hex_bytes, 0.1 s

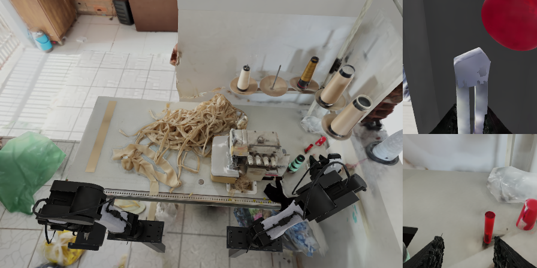R 488 895 425, -11 22 97, 99 5 10, 41. L -463 1039 182, -4 100 6, 100 5 -7, 18. Camera 1000, 1 86 52, 100 -1 0

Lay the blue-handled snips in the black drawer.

7E78088088008008008D68007FE81E8117FC801F37
